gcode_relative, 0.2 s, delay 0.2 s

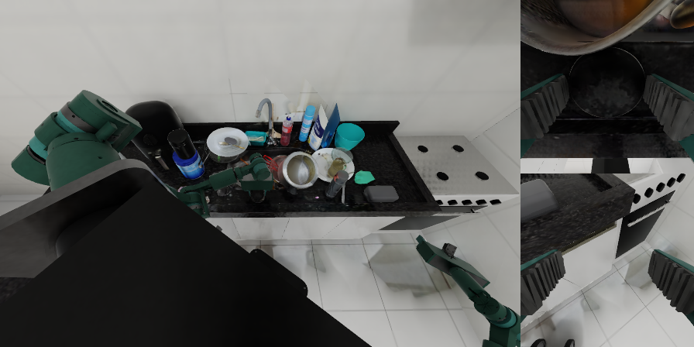R 562 -455 99, 75 2 -66, 2 -100 -1, 80. L 384 297 30, 1 0 -100, 57 -82 0, 70. Base. Head 34 56. Camera 50 45 846, 46 32 -83, 56 -83 -1

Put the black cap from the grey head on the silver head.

T2 G91 G1 X-3.4 Y-4.7 Z12.8 A-0.1 B-0.3 C0.0 S64.8
